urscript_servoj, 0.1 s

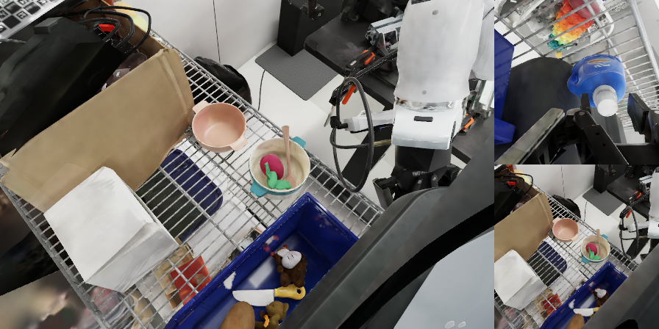R joints -36 48 49 -129 14 182 -82, 587 198 111, 28 52 -80, -89 45 -2, 42. Camera 893 129 611, -30 -34 -89, -76 65 0
servoj([-0.6362, 0.8436, 0.8529, -2.2486, 0.2499, 3.1761, -1.4348])
rq_move(133)

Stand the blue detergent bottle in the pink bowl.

servoj([-0.6263, 0.8492, 0.8459, -2.2394, 0.2491, 3.1774, -1.4272])
rq_move(134)
